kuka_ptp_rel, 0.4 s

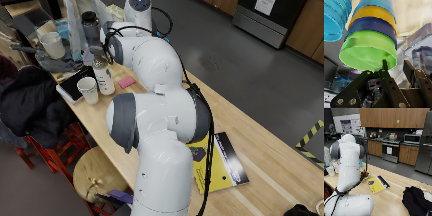R joints 35 36 25 -76 -9 150 -16, 506 708 233, 27 58 -77, -94 34 -7, 34. Camera -2 -39 821, 43 46 -78, 73 -68 0

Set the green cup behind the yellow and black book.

PTP_REL {A1 0.04, A2 0.15, A3 -0.09, A4 -0.18, A5 0.00, A6 0.33, A7 -0.03}
GRIP(33.6)
